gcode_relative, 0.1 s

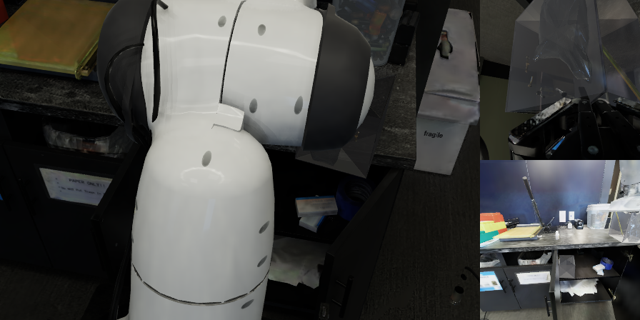R 673 -65 559, 47 -60 -65, 78 62 -1, 3. Camera -192 -103 1228, 68 18 -71, 26 -97 0

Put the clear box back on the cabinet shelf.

G91 G1 X-13.5 Y5.4 Z0.7 A0.2 B-0.1 C-0.6 S0.3
